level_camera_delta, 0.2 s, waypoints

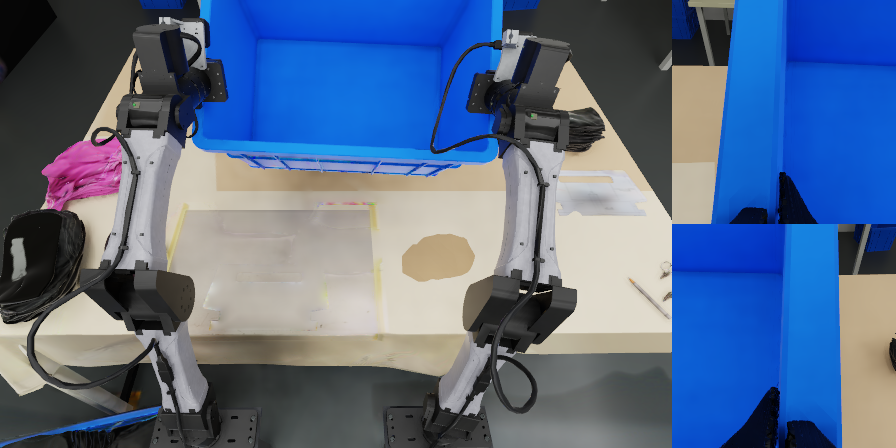R 285 420 619, 1 34 94, 100 5 -3, 5. L -236 413 644, 6 32 95, 100 -2 -5, 5. Camera 849, 0 82 57, 100 -1 0

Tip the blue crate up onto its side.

R499456524517501497495 L495457516519499500495
